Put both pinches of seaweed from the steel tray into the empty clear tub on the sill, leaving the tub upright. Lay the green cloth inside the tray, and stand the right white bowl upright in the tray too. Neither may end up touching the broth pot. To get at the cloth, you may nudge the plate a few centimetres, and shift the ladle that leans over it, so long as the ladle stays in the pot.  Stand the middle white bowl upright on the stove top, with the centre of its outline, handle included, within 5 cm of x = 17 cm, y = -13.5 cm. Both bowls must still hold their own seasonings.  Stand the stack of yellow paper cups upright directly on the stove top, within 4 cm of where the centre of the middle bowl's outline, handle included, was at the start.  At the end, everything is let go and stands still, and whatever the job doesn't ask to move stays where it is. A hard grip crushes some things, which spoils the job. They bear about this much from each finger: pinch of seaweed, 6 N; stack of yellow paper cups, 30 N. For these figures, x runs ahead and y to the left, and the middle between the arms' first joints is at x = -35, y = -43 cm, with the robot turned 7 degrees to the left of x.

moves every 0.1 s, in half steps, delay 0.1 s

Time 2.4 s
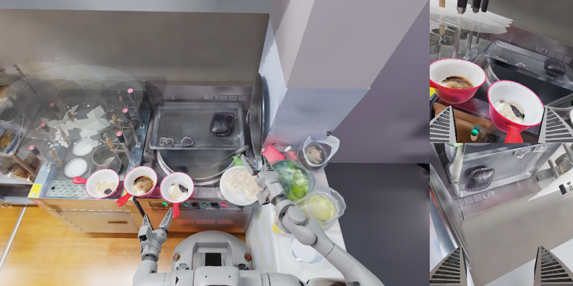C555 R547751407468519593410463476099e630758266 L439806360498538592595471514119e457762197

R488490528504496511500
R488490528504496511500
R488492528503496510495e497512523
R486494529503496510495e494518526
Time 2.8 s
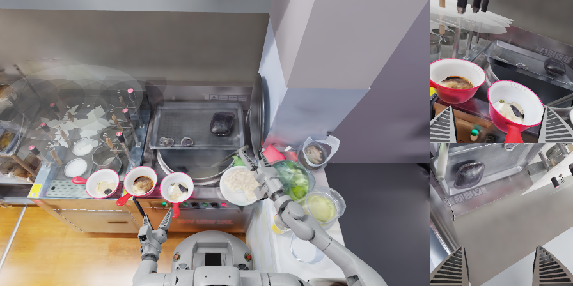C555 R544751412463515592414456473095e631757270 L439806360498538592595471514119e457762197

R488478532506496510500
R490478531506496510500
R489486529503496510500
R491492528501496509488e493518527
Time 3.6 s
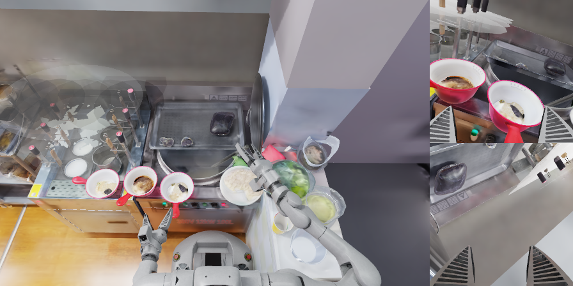C555 R538753422455510589423445467079e629761280 L439806360498538592595471514119e457762197

R493484532500496507500e473552534
R489490529500494507500
R495492524500496507500
R495500519492494502491e485514530
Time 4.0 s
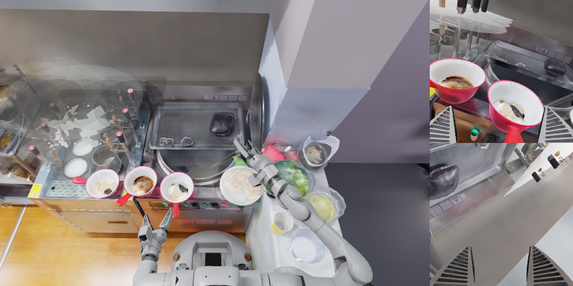C555 R536752428451509587427441465079e626766286 L439806360498538592595471514119e457762197

R494514517483490498491e487506542
R496516521480490498495
R501508518487494498500
R508506509484494493493
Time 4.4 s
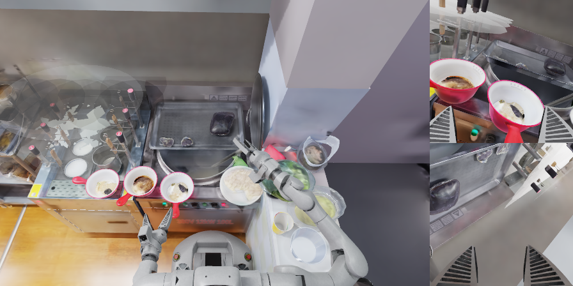C555 R535756431446519582429437468069e624767293 L439806360498538592595471514119e457762197

R510524501474492487493
R514510504481494488500e490484547
R515502503483494487495e485488550
R509518495478492485494
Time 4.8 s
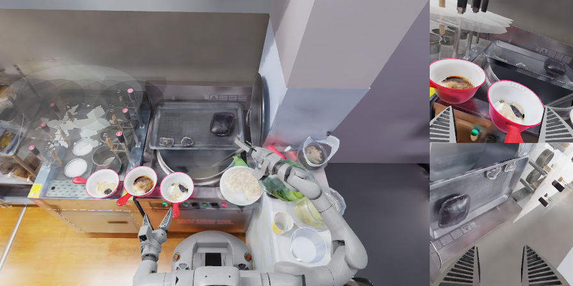C555 R537761431444535575426438474061e623762301 L439806360498538592595471514119e457762197

R511506498484492488500
R512500500484494488494
R513514495478494485494
R511500498483492487500
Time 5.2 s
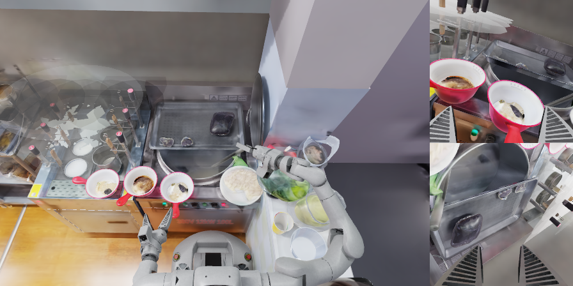C555 R539767429445552565422441481052e620758311 L439806360498538592595471514119e457762197

R512498500484492488494
R512510498479492487494
R510504501481494488500
R510498501482494489495
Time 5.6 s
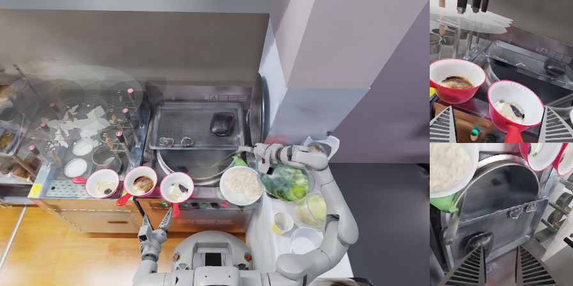C555 R541772428447567553417446485044e615752322 L439806360498538592595471514119e457762197

R510508497479492487494
R509504499484492488500
R508500502487494489494
R511512498483496487494e479444533
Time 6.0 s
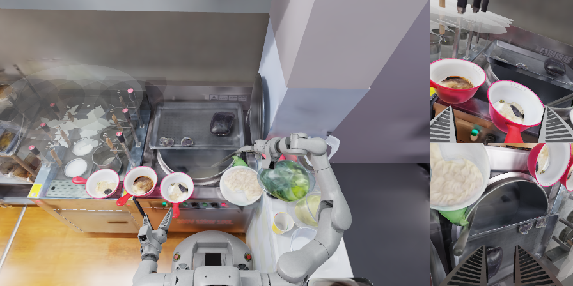C555 R543776427451578540413451489037e609744332 L439806360498538592595471514119e457762197

R510512501483496487500e476436535
R509486508492498493500
R507494508496500493494
R507516505494502490493
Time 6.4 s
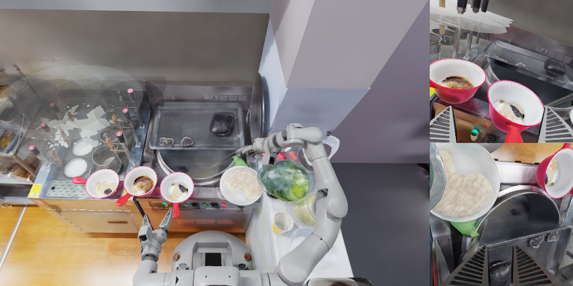C555 R545779426457585530410457493031e605736337 L439806360498538592595471514119e457762197

R508524502492504491500e493474508
R506522503492504491500e495470507
R511508512495506491500
R506512510496506493500
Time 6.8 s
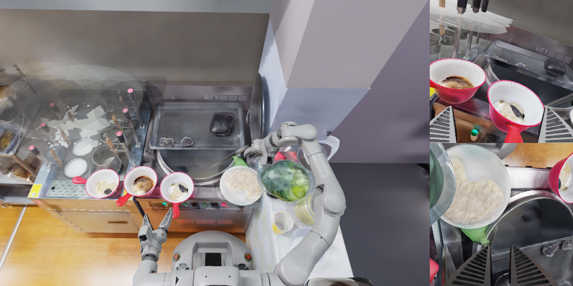C555 R547785426464590526407464497026e603732339 L439806360498538592595471514119e457762197

R507522508498508492500
R509526508499510491500e512486493
R510532506499510491500e514484492
R508510514501510495500
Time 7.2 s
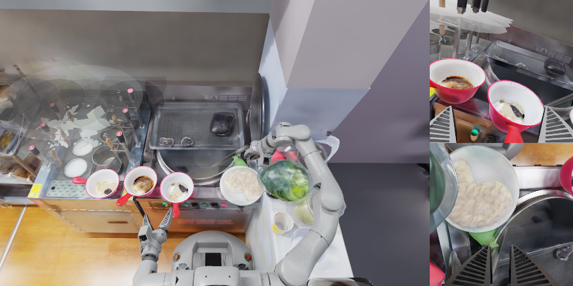C555 R549791427471592525405470502026e603731339 L439806360498538592595471514119e457762197

R509518511501510495493
R510526510502510492493
R511534507502510492500e513492490
R513534506502510492500e515490489
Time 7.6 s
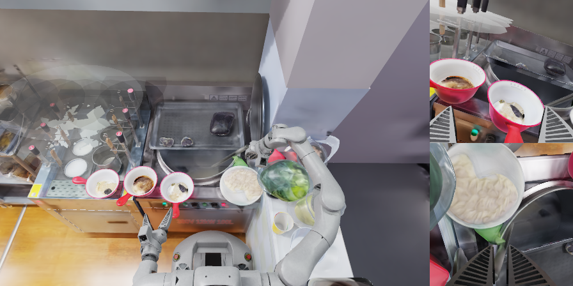C555 R550796429477593528404474508018e604731338 L439806360498538592595471514119e457762197

R509512516505512493500
R507520512505512493500
R509528508505512493500
R510534506503512494500
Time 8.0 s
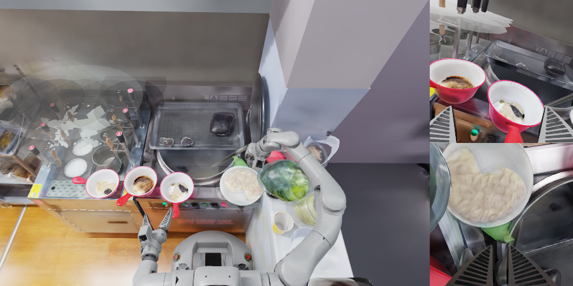C555 R551800431484593532403478515018e606730337 L439806360498538592595471514119e457762197

R513534506502512492500e506496494
R512532505502510492500e505492497
R504514516508510493495
R503520514506512494495
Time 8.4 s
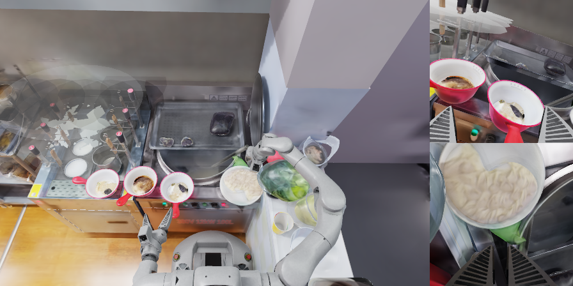C555 R554807432492593535404483522017e607731336 L439806360498538592595471514119e457762197

R507530508503512494500
R508532507503510494500
R507532505503510494500
R509532504502512492500e495496503
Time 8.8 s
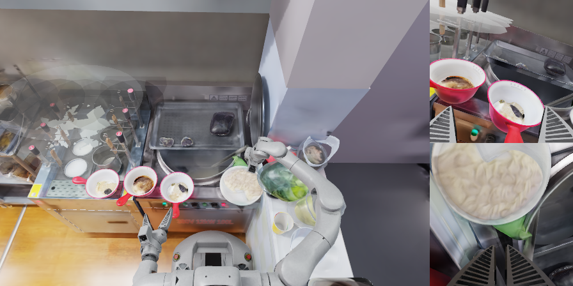C555 R555811435498592539405486528013e606733336 L439806360498538592595471514119e457762197

R507534505504512491500e494492506
R499516514508510493500
R502518512506510494500
R507528508503510494500
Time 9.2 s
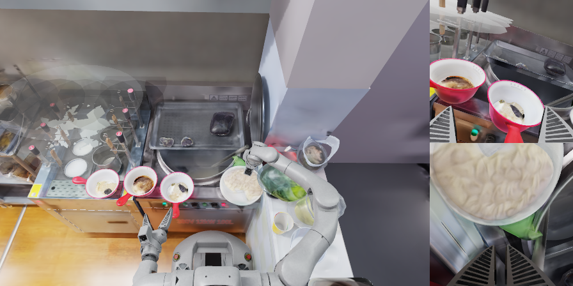C555 R556817436506591541407491536013e605733337 L439806360498538592595471514119e457762197

R507532505503510494500
R507530505503512494500
R507528505503510494500e485494511
R506526503503508494500e485488511
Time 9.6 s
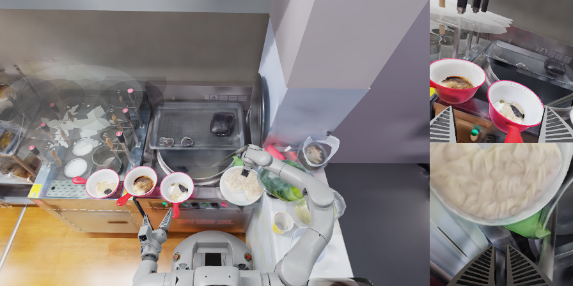C555 R558823437514590542409494542013e602735339 L439806360498538592595471514119e457762197

R501506513504508495500
R502510511502508496500
R505516504502506496500
R505518501502506496494
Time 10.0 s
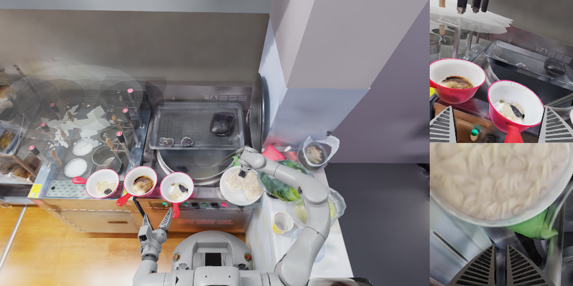C555 R558826439519588544411496546013e599734341 L439806360498538592595471514119e457762197

R505516501502506496494e489488509
R505516501501506497500e487482510
R500498512503504498500
R502500511503504498500
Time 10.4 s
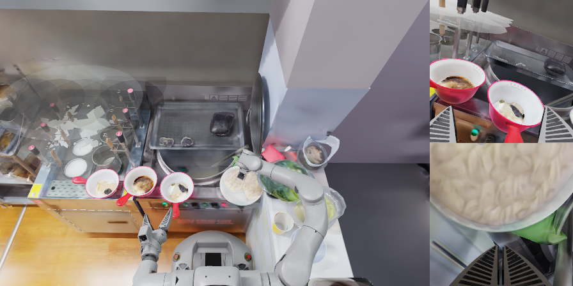C555 R559830439522587543413498549005e597734342 L439806360498538592595471514119e457762197

R503506505
R505510501501504497500
R505510501e488486507
R505510501501504497500e489480509
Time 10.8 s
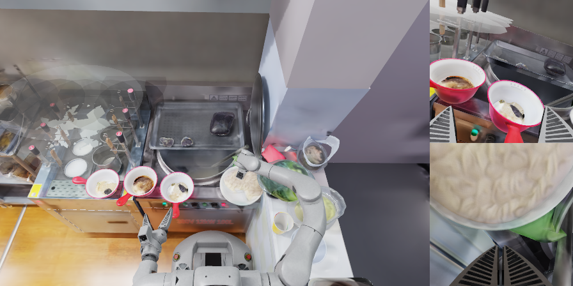C555 R559831439524587543414498551005e596734343 L439806360498538592595471514119e457762197

R500494512
R501498509503504498500
R503504505
R504508500
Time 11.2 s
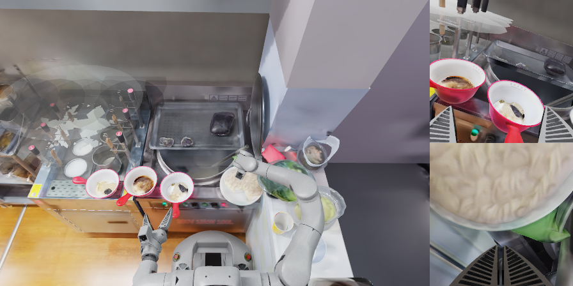C555 R559831440526586544415499552005e594732344 L439806360498538592595471514119e457762197

R506508499501504497500e491488505
R505508501e488486507
R497496511
R502500508502502499500
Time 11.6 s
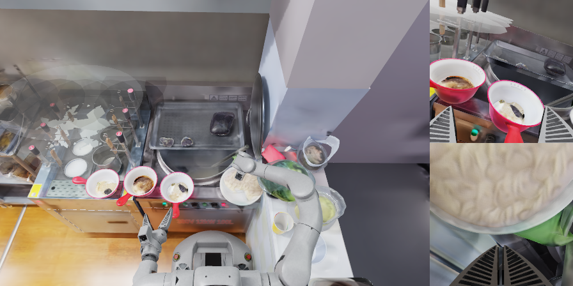C555 R560833440528585544416500554005e592731345 L439806360498538592595471514119e457762197

R504504502
R502504499
R503504498e497492502
R503504498e497492502
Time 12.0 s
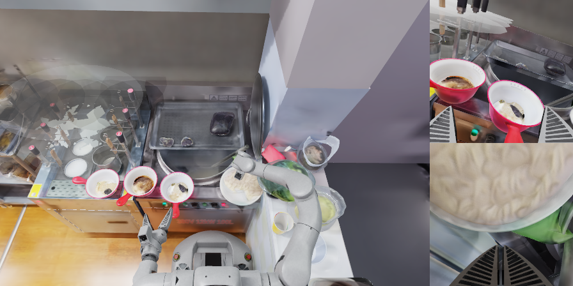C555 R560834440528585544416500554005e591731345 L439806360498538592595471514119e457762197

R501494506
R500496504
hold
hold
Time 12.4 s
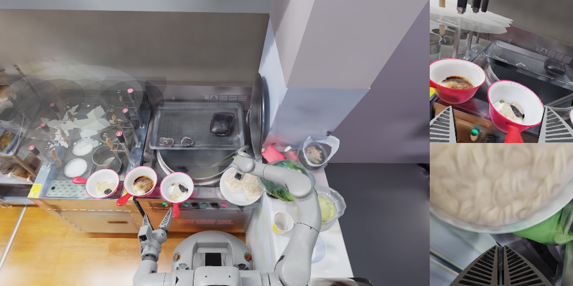C555 R560834440529585544416500554005e591730346 L439806360498538592595471514119e457762197

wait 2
R505510504
R509520511
R509530508
R507534505
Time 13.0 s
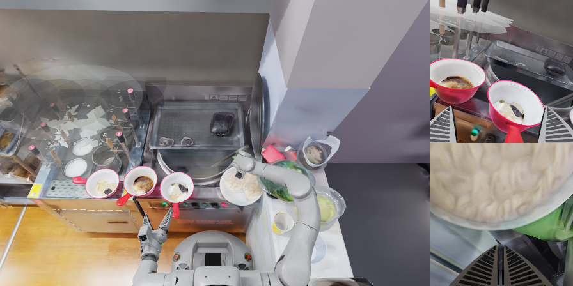C555 R562835443529585545417499555005e590731346 L439806360498538592595471514119e457762197

R505524501
R505524501
R506528506
R508532507
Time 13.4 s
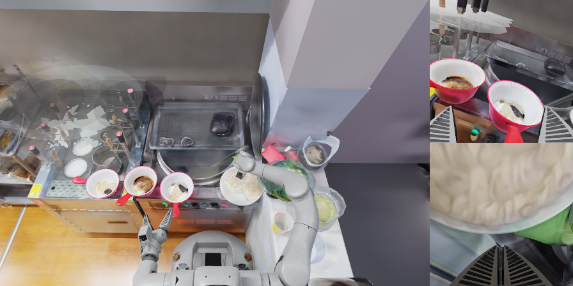C555 R563839445529585545417499555005e589734346 L439806360498538592595471514119e457762197

R508532507
R508532507
R508534507
R508532507
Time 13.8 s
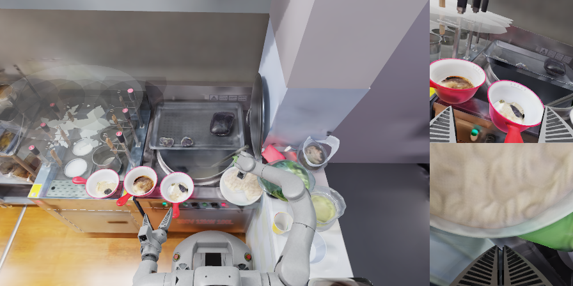C555 R565844447529585545417499555005e587737346 L439806360498538592595471514119e457762197

R504526502
R503520501
R495514487
R491510473
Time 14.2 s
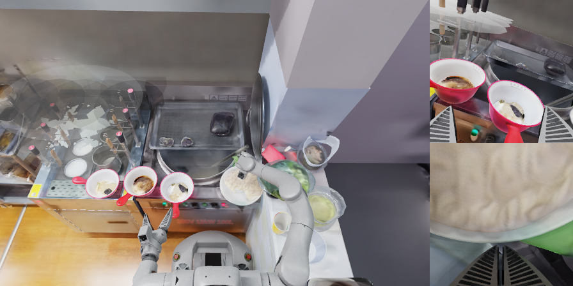C555 R566848448529585544417499555005e586740346 L439806360498538592595471514119e457762197

R491504468
R494498473
R496498481
R497500479
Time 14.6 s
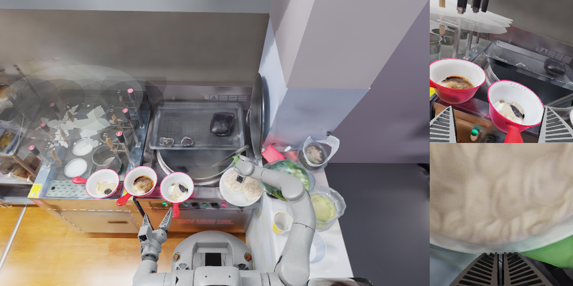C555 R563848443528585544416499555005e588739345 L439806360498538592595471514119e457762197

R494500473
R492502470
R494502473
R498498485
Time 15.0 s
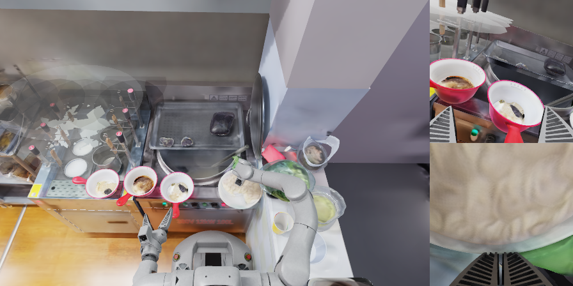C555 R562848439528585544416499555005e590738345 L439806360498538592595471514119e457762197

R501492495
R502482499501504502507
R498474501500506504507
R497470502501508506500
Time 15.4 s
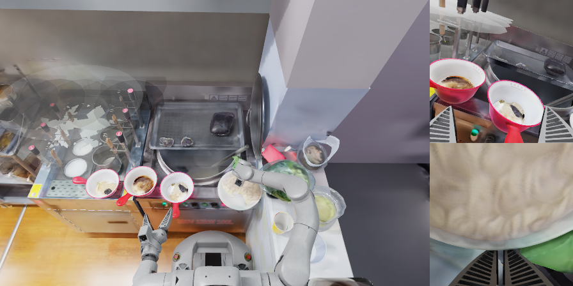C555 R562846438528585544417499556009e591736345 L439806360498538592595471514119e457762197

R497470502500508504500
R496470500500508504500
R497468502501508506500
R497470502500508507500
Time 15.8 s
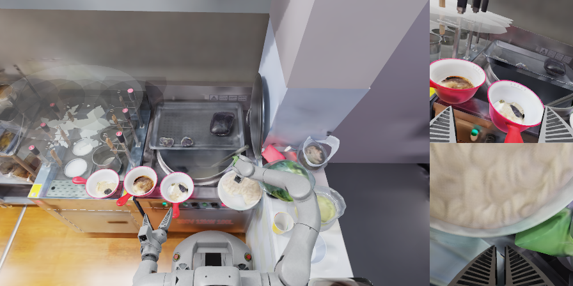C555 R561840438527586543420495560011e592734345 L439806360498538592595471514119e457762197

R498480501
R492490502500514512507
R485498502500524521507
R488502502501530522511
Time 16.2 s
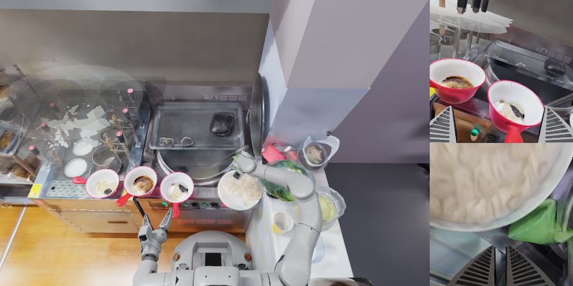C555 R559836439524588541426489567015e592733345 L439806360498538592595471514119e457762197

R487504501501532525508
R485504502501532525511
R488506502502530524508
R486506503502530524511
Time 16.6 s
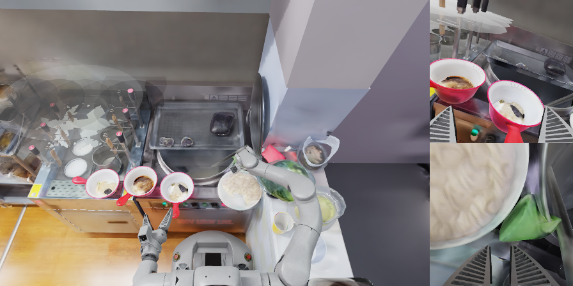C555 R555835440517591538446476581028e592736344 L439806360498538592595471514119e457762197

R487506501501530525508
R487504501501530525511
R488506502501532525508
R488506502500532523511
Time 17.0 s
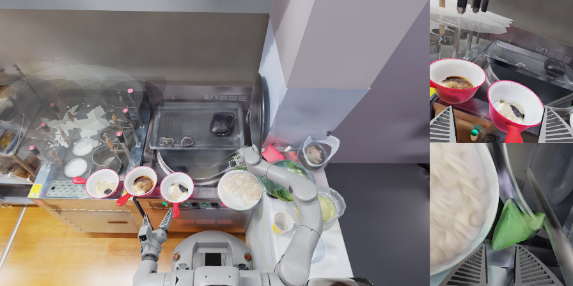C555 R551835441508593537470467590041e593740344 L439806360498538592595471514119e457762197

R488506500500530523508
R495506499501518513500
R496508498500516512508
R486504499500518516507
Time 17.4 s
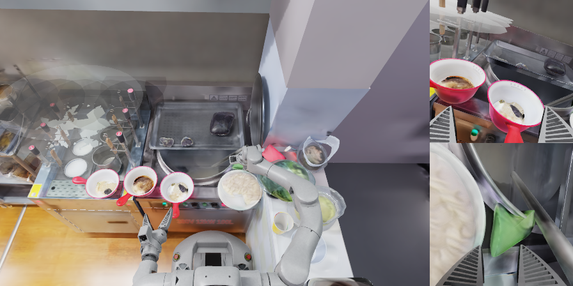C555 R549835442501593537491464593051e593743343 L439806360498538592595471514119e457762197

R490506499500520516500
R492508498499518514508
R492506498499516514508
R493506500500516512505
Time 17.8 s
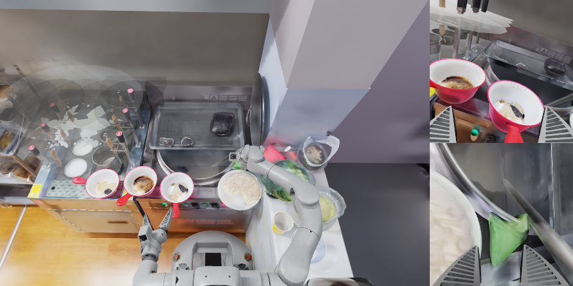C555 R546834443496593537507463593061e592745342 L439806360498538592595471514119e457762197

R496506498499514510500
R495506496500508507500
R497506499501508506507
R494506497500508507507
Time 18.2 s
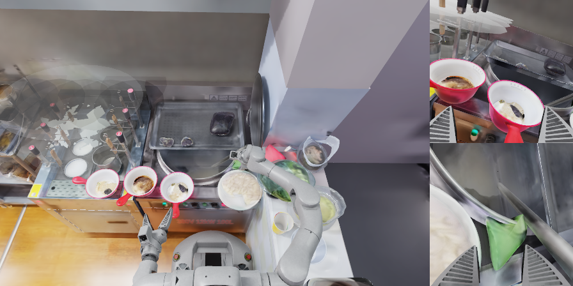C555 R545834444493592538517463591065e593747342 L439806360498538592595471514119e457762197

R494506497498510508500
R495504499501510509500
R495504499501510509500
R495506496500510507500
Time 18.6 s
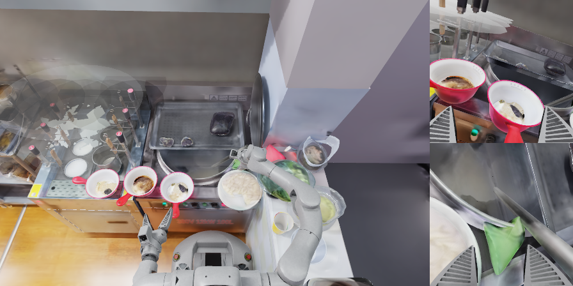C555 R543834444490591539526464590069e592749341 L439806360498538592595471514119e457762197

R495506499500510507507
R492506498499510510507
R492506498499510510500
R496506498500510507500
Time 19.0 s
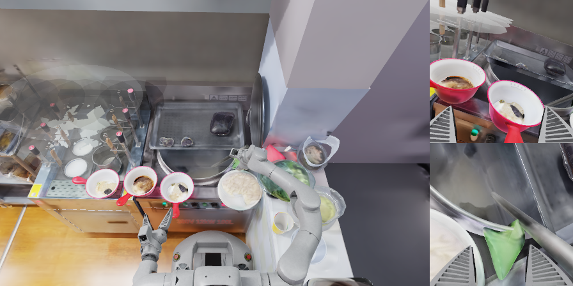C555 R542834445487591540534466588075e592751341 L439806360498538592595471514119e457762197

R496506498500510507500
R495506496499506505500
R499506494
R498504497e498512497
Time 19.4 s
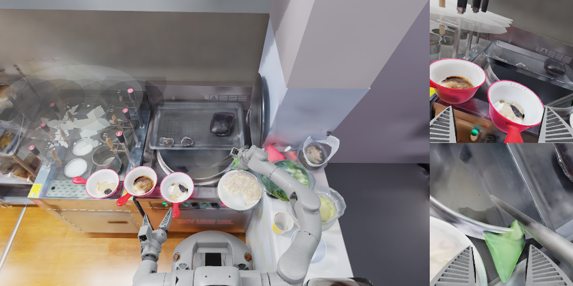C555 R541834445486590541540467586075e592753340 L439806360498538592595471514119e457762197

R499502498e498512497
R498508492
R497504495
R498504497
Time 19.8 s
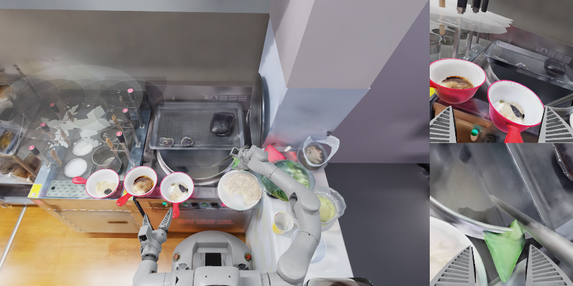C555 R541834445486590541541468585075e592754340 L439806360498538592595471514119e457762197

hold
hold
hold
hold
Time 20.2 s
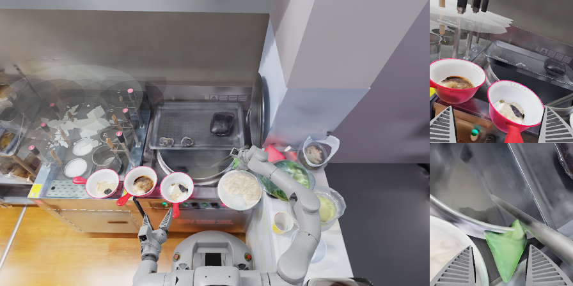C555 R541835444486590541541468586075e592754340 L439806360498538592595471514119e457762197

hold
R504508507
R507518512
R507524517
R502522512
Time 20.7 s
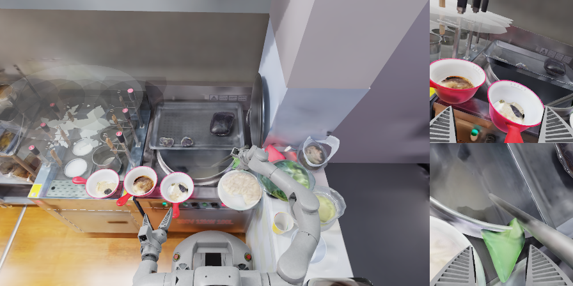C555 R543836446486590541541468585075e591755340 L439806360498538592595471514119e457762197

R502522511
R502524511
R504528511
R503528514
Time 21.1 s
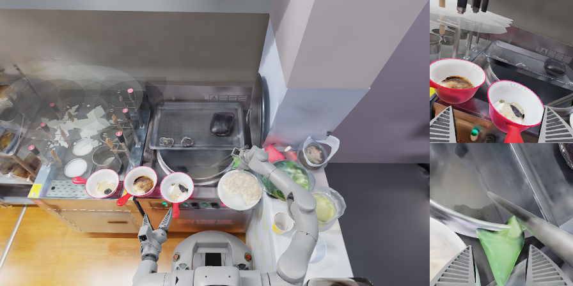C555 R544841448486590541541468585075e589757340 L439806360498538592595471514119e457762197

R503528514
R504528511
R504530511
R502520508
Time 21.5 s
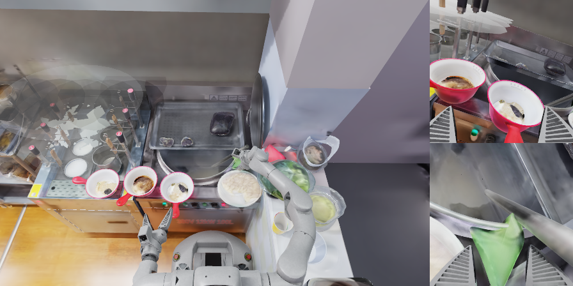C555 R545846451486590541541468585076e586758340 L439806360498538592595471514119e457762197

R499516503
R499516503
R499516503
R500514500
